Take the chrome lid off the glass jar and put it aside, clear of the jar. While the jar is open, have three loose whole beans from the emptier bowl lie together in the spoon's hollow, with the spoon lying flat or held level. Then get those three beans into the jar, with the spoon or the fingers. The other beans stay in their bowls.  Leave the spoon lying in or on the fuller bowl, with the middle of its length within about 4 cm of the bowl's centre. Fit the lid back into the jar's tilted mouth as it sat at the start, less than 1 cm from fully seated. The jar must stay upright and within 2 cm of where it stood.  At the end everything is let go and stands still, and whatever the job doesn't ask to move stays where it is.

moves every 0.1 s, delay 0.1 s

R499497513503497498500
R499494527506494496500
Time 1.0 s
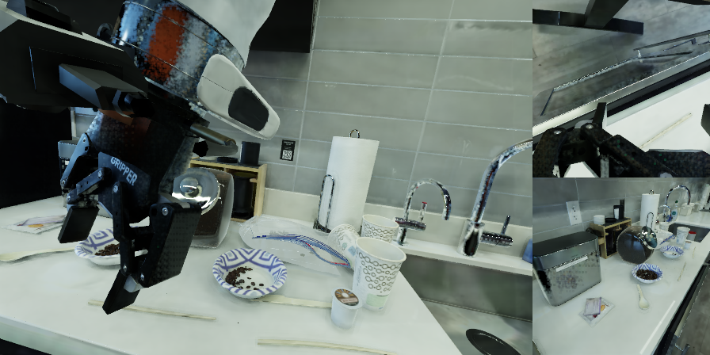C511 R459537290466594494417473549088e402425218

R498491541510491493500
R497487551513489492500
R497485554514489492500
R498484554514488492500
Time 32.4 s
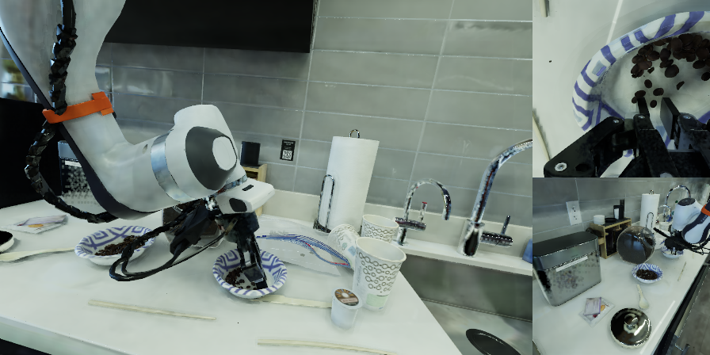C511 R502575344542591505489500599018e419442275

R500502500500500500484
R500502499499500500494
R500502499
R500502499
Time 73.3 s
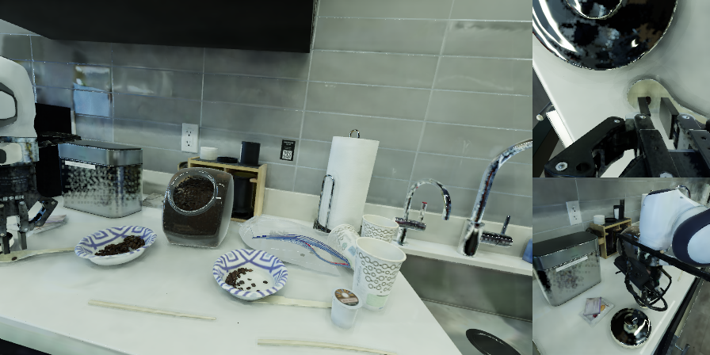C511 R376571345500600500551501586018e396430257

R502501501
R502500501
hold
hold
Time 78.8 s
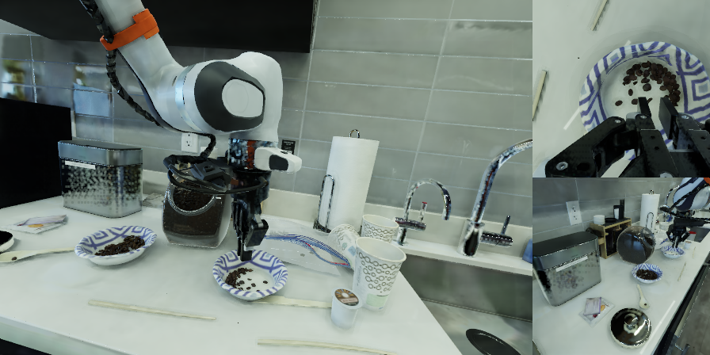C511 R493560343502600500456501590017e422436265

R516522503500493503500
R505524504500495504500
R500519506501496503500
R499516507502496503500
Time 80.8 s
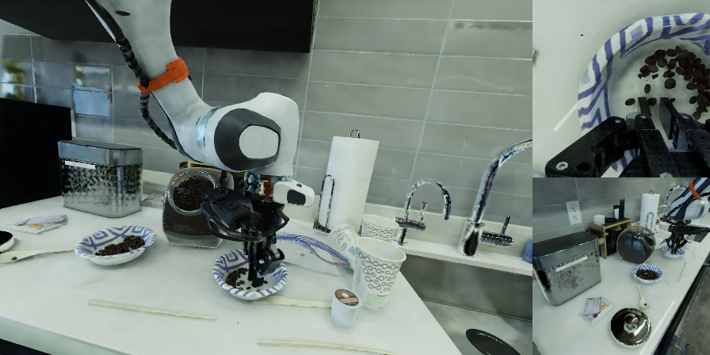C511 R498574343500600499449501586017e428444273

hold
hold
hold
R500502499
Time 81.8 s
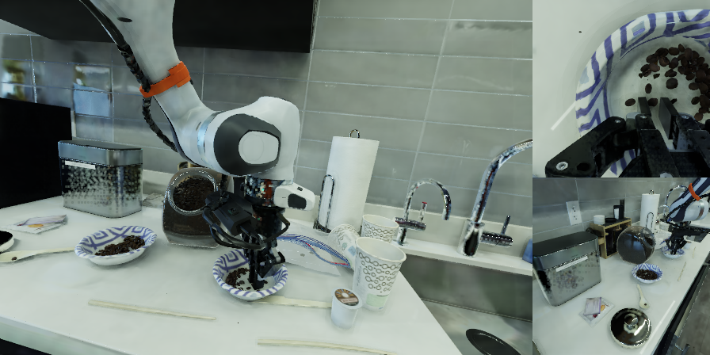C511 R499575344500600500449500586017e428444274

R499502499
R499503499
R499502498
R499502498
R499502498
R499502498
R499502498
R499502498
R499502498500500500483
R499502498500500500483
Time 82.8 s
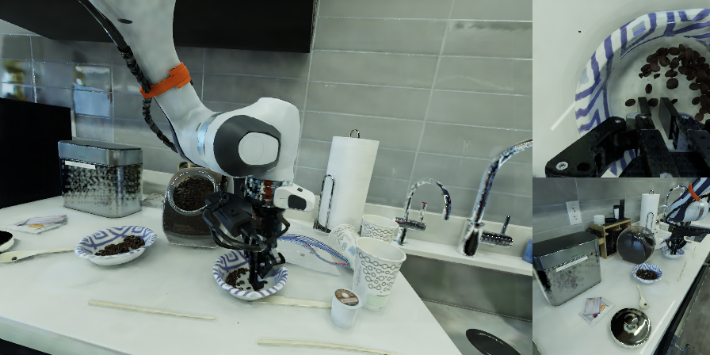C511 R499575344500600500449500586016e428444274

R499502498499500501486
R498502497499500501494
R498502497499500501494
R498502497499500501494
R498502497
R498502497
R498502497
R498502497
R498502497
R498502497
R498501497
R498501497
R498500497
R498499497
R498498497
R498496497
R498493497
R498489497
R498489497
R498489497
R498489497
R498489497
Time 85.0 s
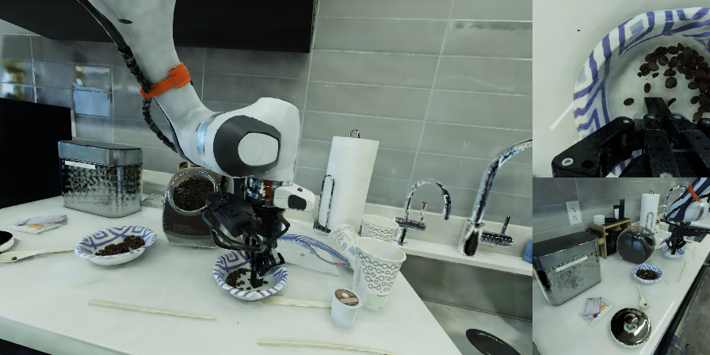C511 R499575344500600500449500586006e428444274

R499489498
R500490499
R501492500
R502496500
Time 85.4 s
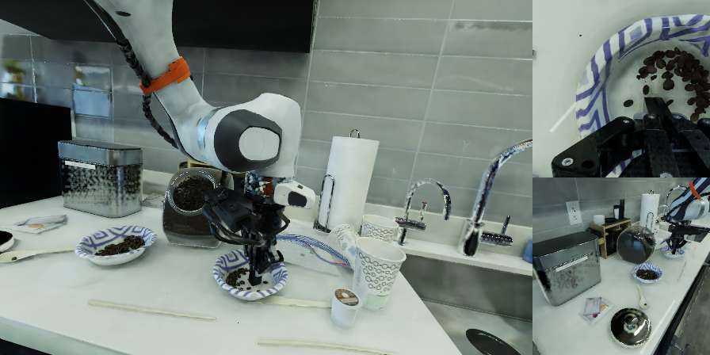C511 R498573343498600500449499586006e428444273

R502499499
R502502499
R501502499
R501502500
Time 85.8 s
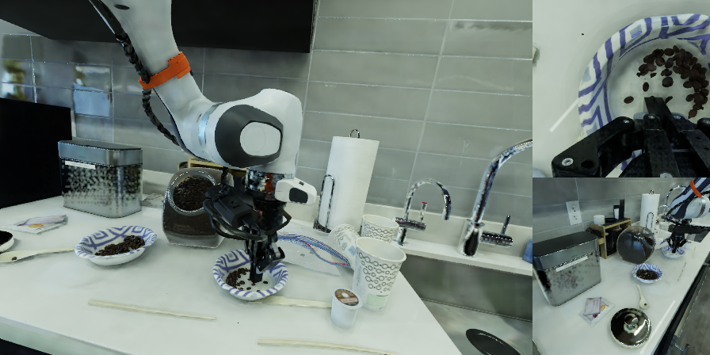C511 R498572343498600500449499586006e428443272

R501502500
R500502501
R500502501
R500502501
R500502501
R500502501
R500502501
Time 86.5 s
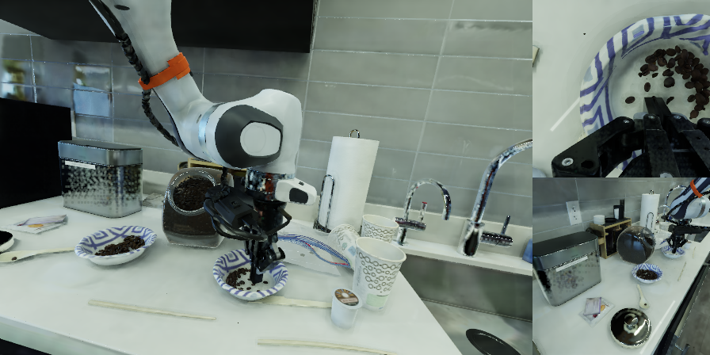C511 R498572343499600500449500586006e428443272

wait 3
R501499501
R501499501
R501499502
R501487502
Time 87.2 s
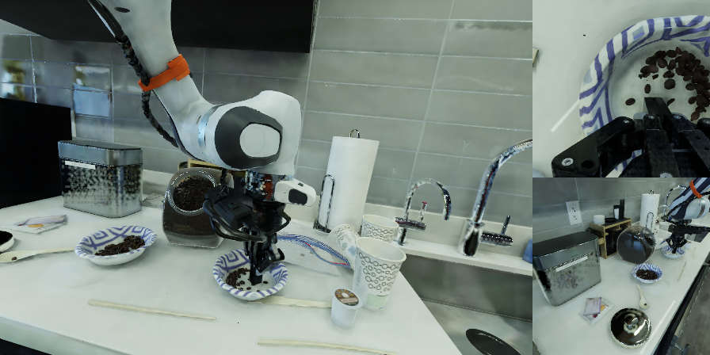C511 R498573343499600499449500586006e428443273

R501474502
R494459501
R484448499
R469454498
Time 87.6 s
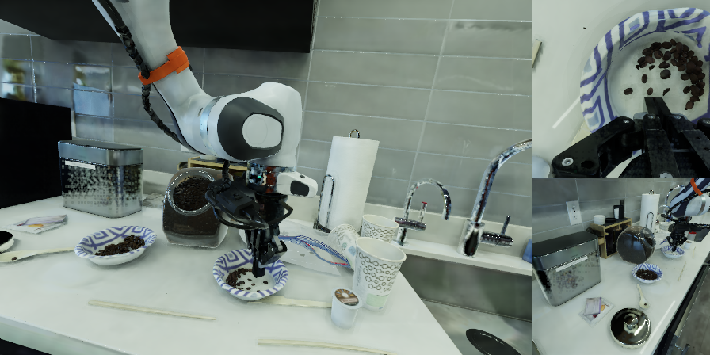C511 R499568344500600499449501586006e426442271

R456465497
R447477494
R456488491
R455492490
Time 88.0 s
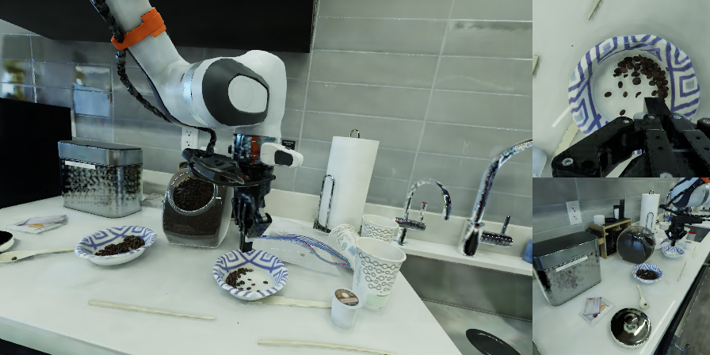C511 R489558346500600500449500586006e421437265

R454493490
R449493492
R457493493
R455492495
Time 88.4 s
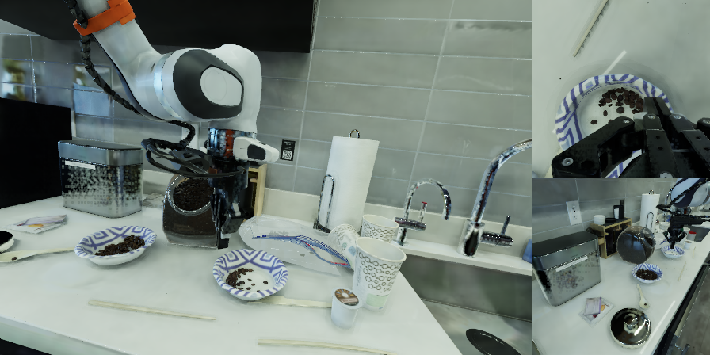C511 R478557345499600498449501586006e417434261

R455492495
R450492496
R459493496
R458493496
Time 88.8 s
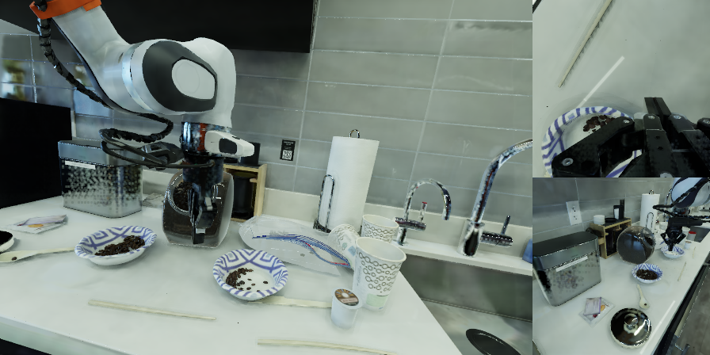C511 R465556345499600497449502586006e414431257

R457494496
R452494496
R460495496
R458495496
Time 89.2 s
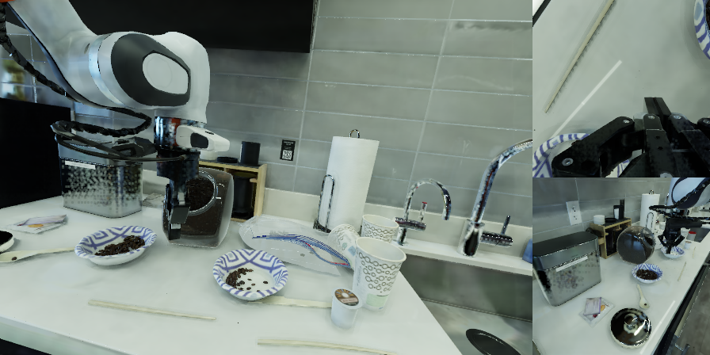C511 R453555345499600497449502586006e411429253

R457496496
R453496497
R462497497
R460497497
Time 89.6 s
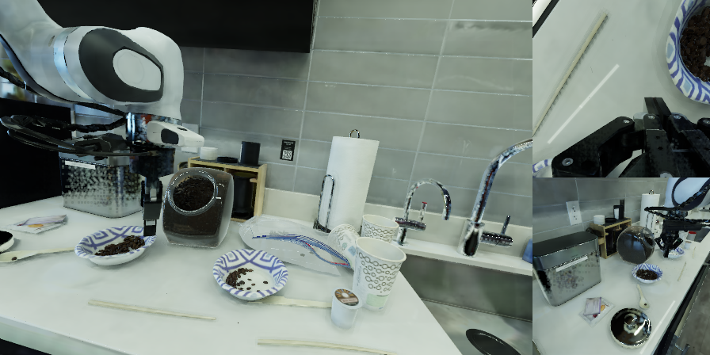C511 R441555346499600497449502586006e409428250

R459498496
R454499497
R462499497
R461500497
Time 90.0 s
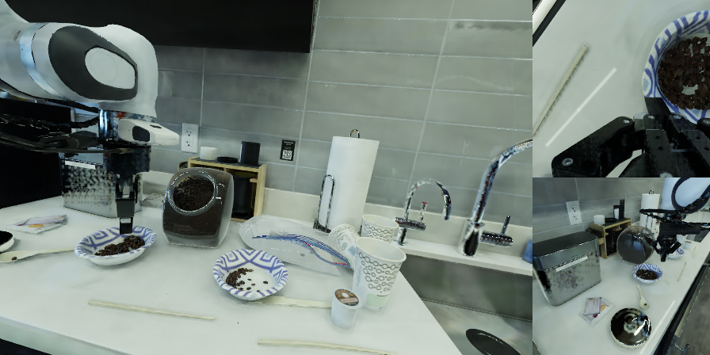C511 R429555346499600497449502586006e407427248

R460501497
R455502497
R463501497
R462501497
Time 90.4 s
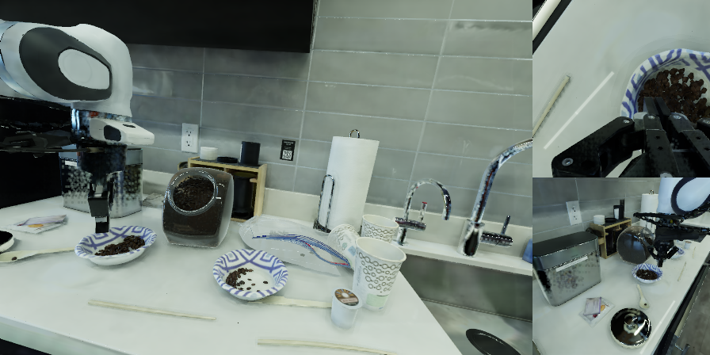C511 R418556346499600497449502586006e405427248

R461502497
R456503497
R464502497
R462503497
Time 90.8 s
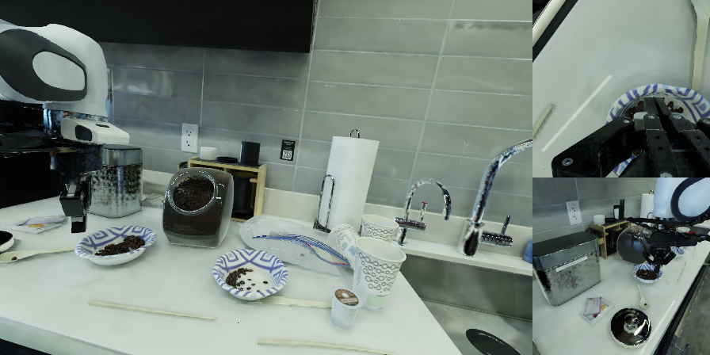C511 R406558346499600498449502586006e403427248

R461504498
R456506498
R464505499
R462507499
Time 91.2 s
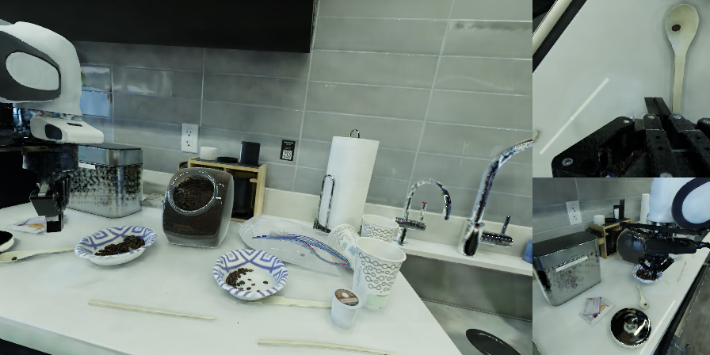C511 R394559346499600498449501586006e401427248

R461508500
R462508501
R464513502
R469515503
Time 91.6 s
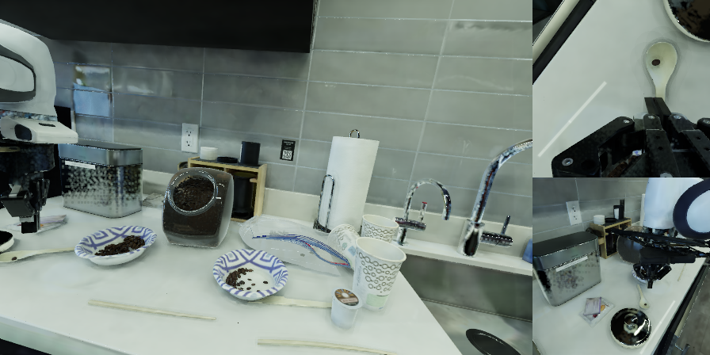C511 R383560345499600498449501586006e399427249

R475516504
R483513504
R490513505
R494512505
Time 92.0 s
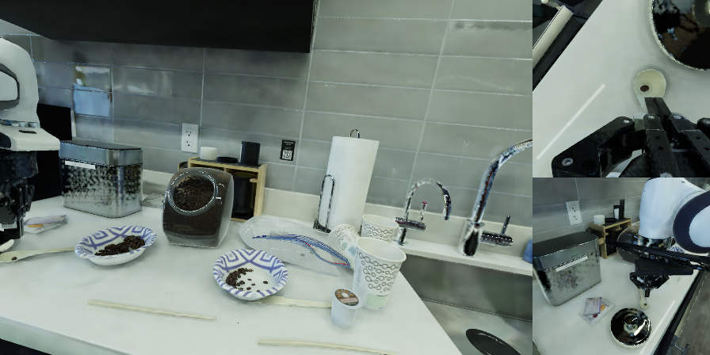C511 R376564345499600498449501586006e397428252

R496512505
R496512505
R496511504
R496511504
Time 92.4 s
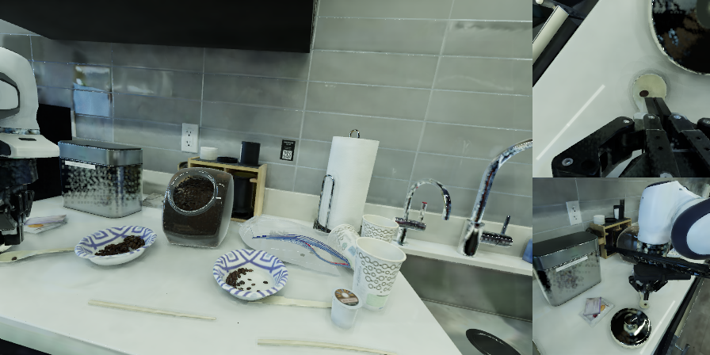C511 R376568345499600498449501586006e397429255

R496511504
R496509504
R496506503
R496503503
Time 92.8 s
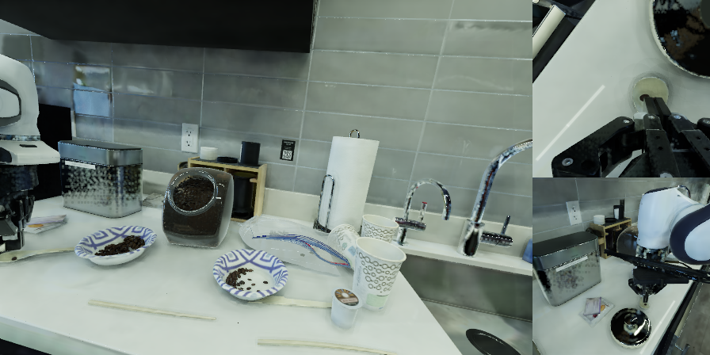C511 R376570345499600498449501586006e397430257

R497501503
R497500503
R497500503502499500514
R497500503501499500509
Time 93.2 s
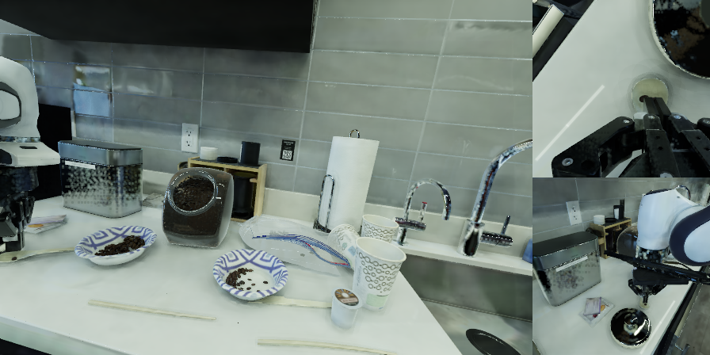C511 R376571345499600499449501586006e396430258

R498501501501500500509
hold
hold
R502501500
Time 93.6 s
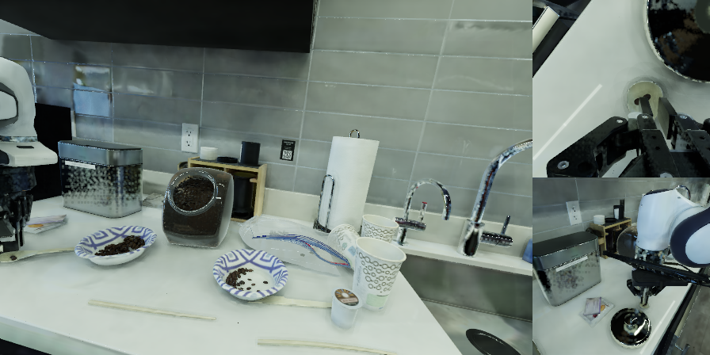C511 R374571346499600500449500586015e396430258

R502500500
hold
hold
hold
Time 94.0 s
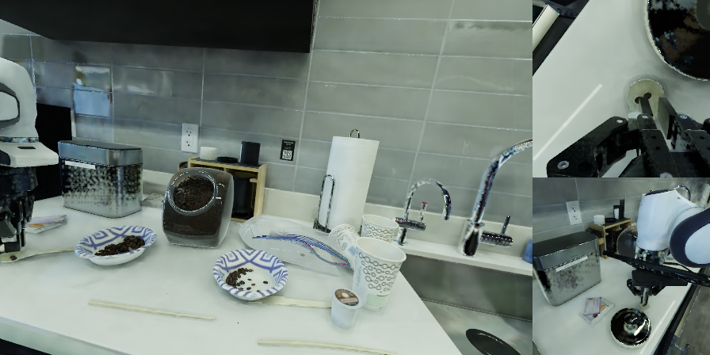C511 R375571346499600500449500586015e396430258

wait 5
R501486500
R501473500
R518462499
R534454496
R547463493
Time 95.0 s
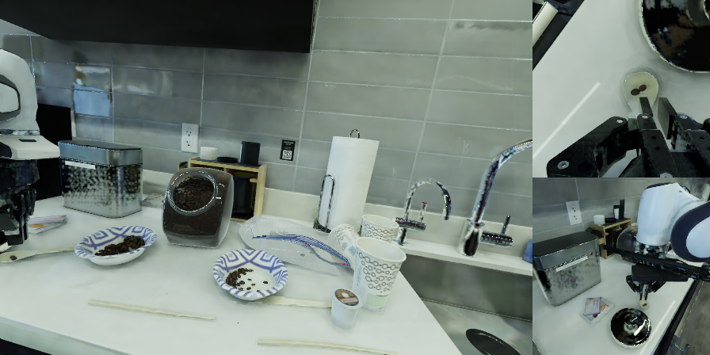C511 R376566347500600501450499586015e397429255

R553475491
R553488488497498501500
R536496487497498501500
R534498487497498502500
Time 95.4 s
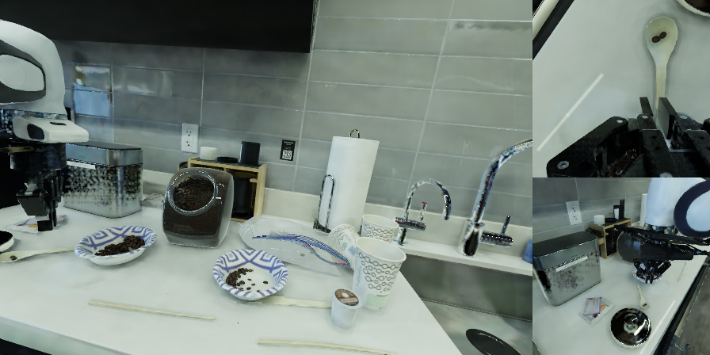C511 R392559348501600502451499587015e400427249

R535498488497497502500
R541497488498497502500
R533496489498498502500
R534495489498498502500
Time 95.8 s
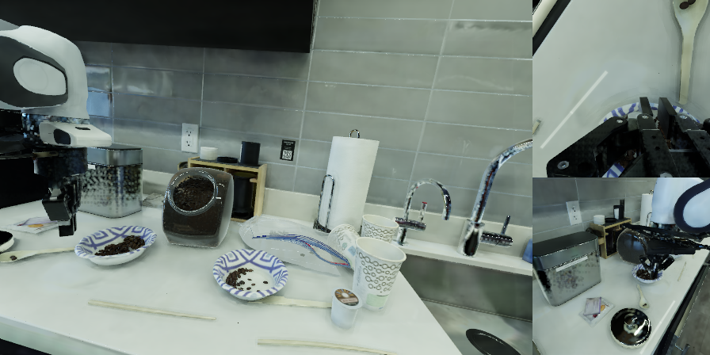C511 R403560347501600501451500587015e402427248

R535495490498498502500
R541495489498497502500
R532496490498497502500
R534496491498497502500
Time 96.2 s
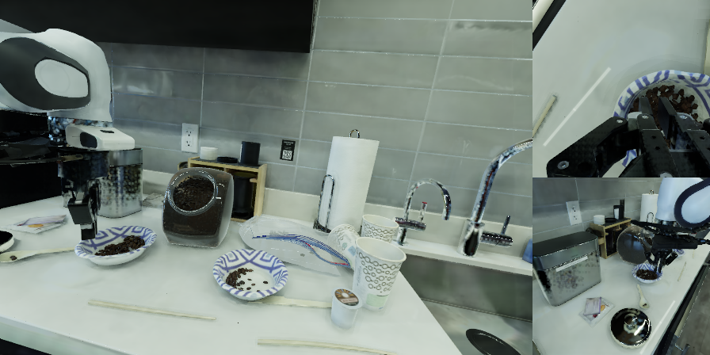C511 R414560346501600501451500587015e404427248

R535496492498497502500
R541496492498498502500
R532495494499498502500
R535496495499498502500
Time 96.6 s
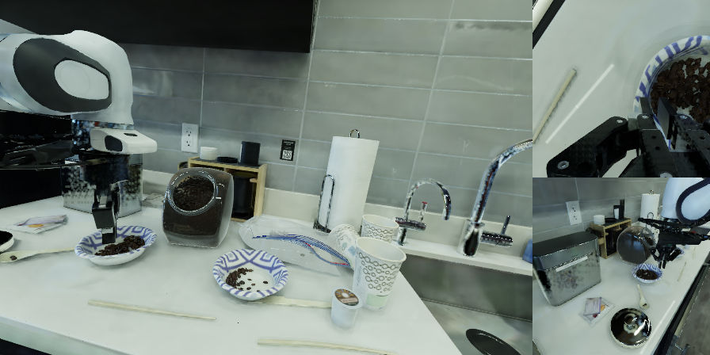C511 R426560344501600501451500587015e406427248

R536496497498497502500
R542497497498497503500
R533498498498497503500
R535500498498498503500
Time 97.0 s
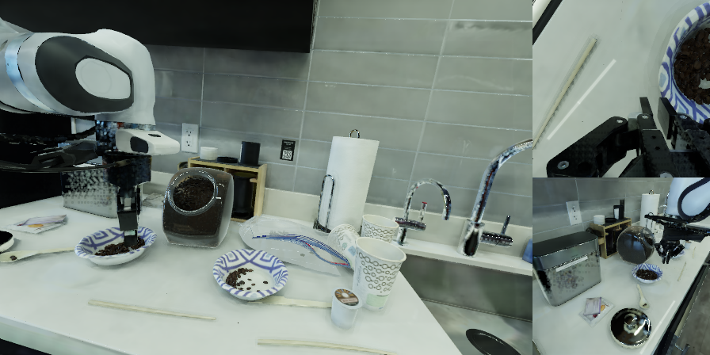C511 R437559343502600501451500587015e407427248

R535500499498498503500
R540500499498498503500
R531500500498498503500
R533500499498498504500
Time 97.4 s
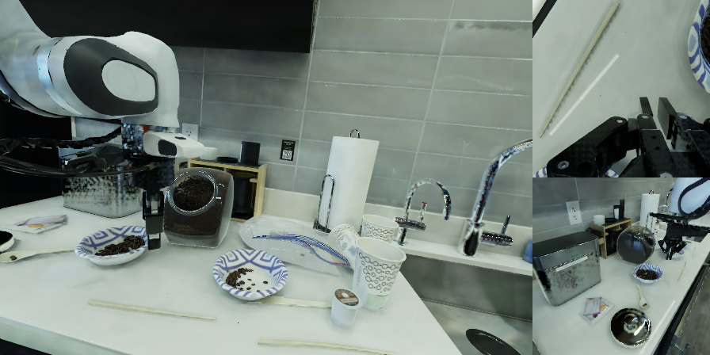C511 R449559342503600502451500587015e410428250

R535501500498498504500
R541500500498498504500
R531500500498498504500
R533501500498498504500
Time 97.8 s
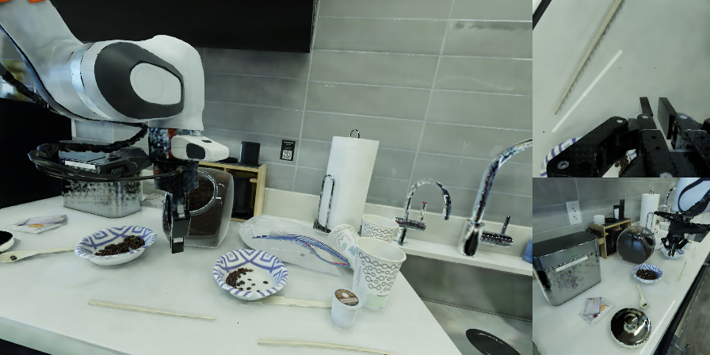C511 R460559342503600501451501587015e412429252

R534501501498498504500
R540500501498498504500
R531500501499498504500
R534500501499498505500
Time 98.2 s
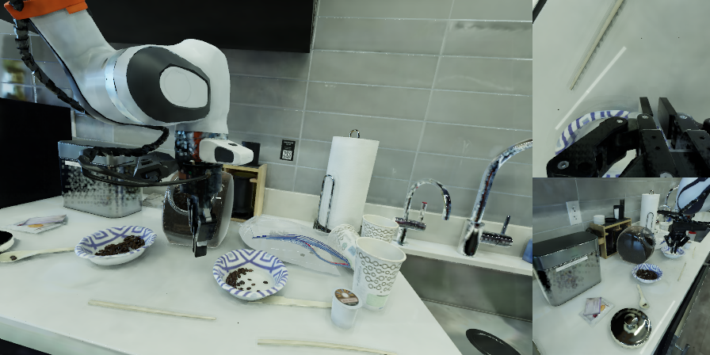C511 R471559341503600500452501588015e415431255

R535501501499498505500
R541500502499498504500
R532500502499498504500
R533504502499498504500
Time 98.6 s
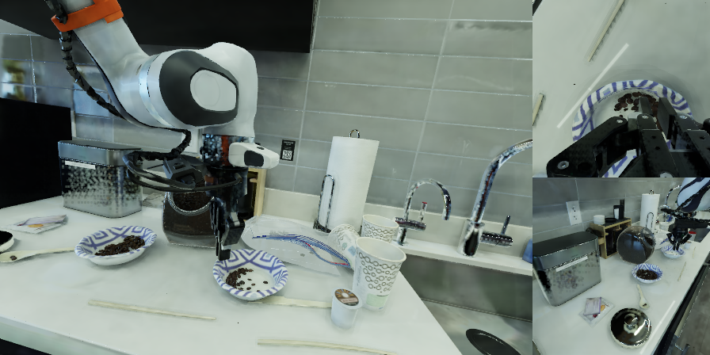C511 R483559340503600500452501588015e419433259

R534507503499498504500
R536509503499498504500
R527516503499498504500
R516522504499498504500
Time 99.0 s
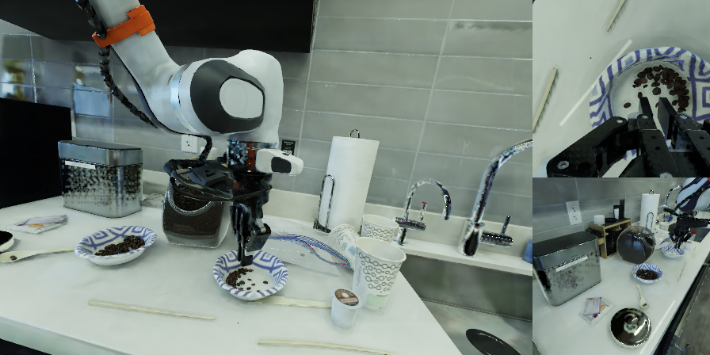C511 R493561339503600500452502588015e422435262

R506524505500497504500
R501519506500497504500
R501516507501497503500
R502512508502498502500
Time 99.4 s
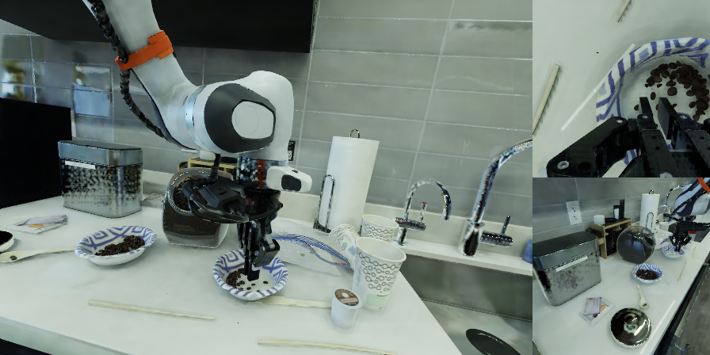C511 R496568338501600498452503588015e425439267

R502511508503498502500
R501507507503498502500
R501507507502498502500
R500507507502498502500
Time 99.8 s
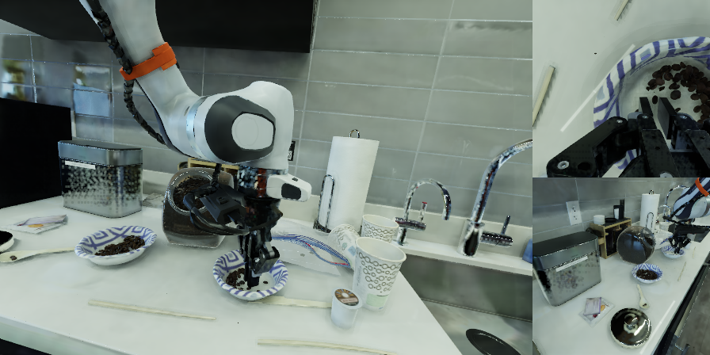C511 R496571339501600498452503588015e426440269

R500508507502498502500
R500509507503498502500
R500507508503498502500
R500504507503498502500
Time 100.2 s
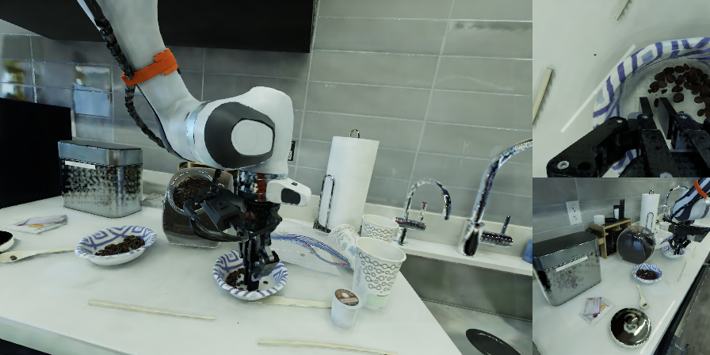C511 R496573339501600497452503588015e427441270

R500502507502498502500
R500500507502497502500
R500500507502497502500
R500500507502498502500
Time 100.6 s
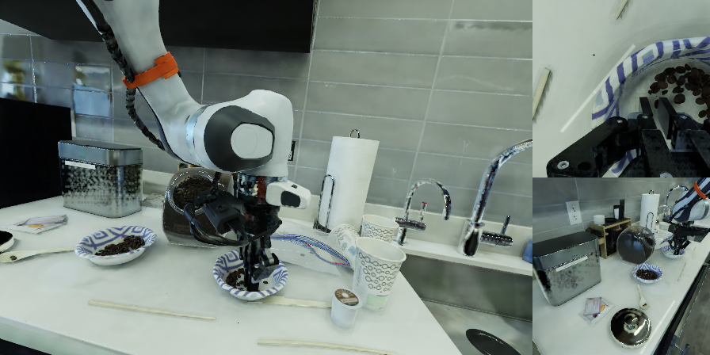C511 R496574339501600498452502588015e427441270

R500500506502498502500
R500501504
hold
hold
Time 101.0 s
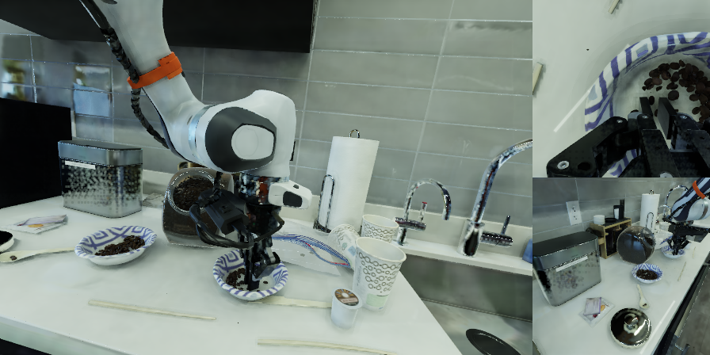C511 R496574341500600500450500587015e427442271

hold
R499499499
R499499499
R499499499
R499499499
R498499499
R498499499
R498499499
R499499498
R499499498
R499499499
R499499499
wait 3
R499500499
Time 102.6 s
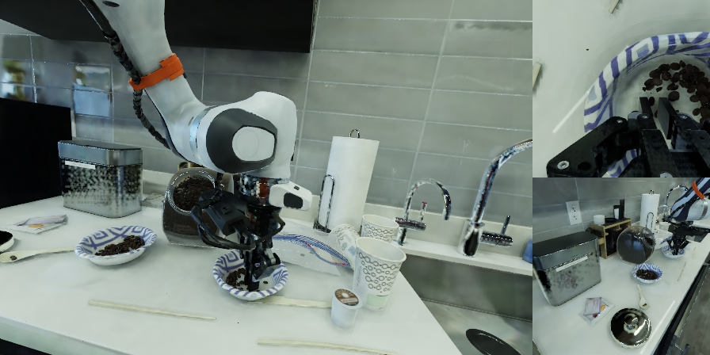C511 R496574340499600499450500587015e427442271

R499501499
R499503499
R499504499
R499506499
R499507499
R499507499
R499507499
R500507499
R500507499
R501506500
R501504501
R502502502
R502502502
